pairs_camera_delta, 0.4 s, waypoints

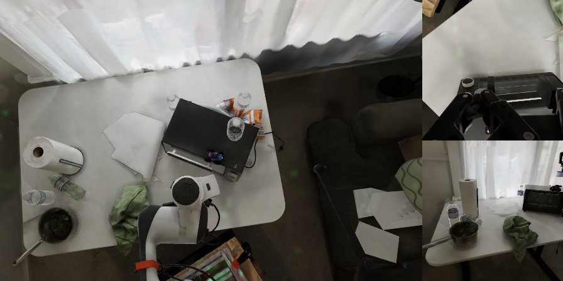R -65 190 1171, 0 18 98, -90 -44 8, 57. Camera 1553, -2 -18 -98

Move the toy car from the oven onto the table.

position x=+36 y=-66 z=+37 rotation rx=+0.8 ry=+6.2 rz=+30.0 grip=-1
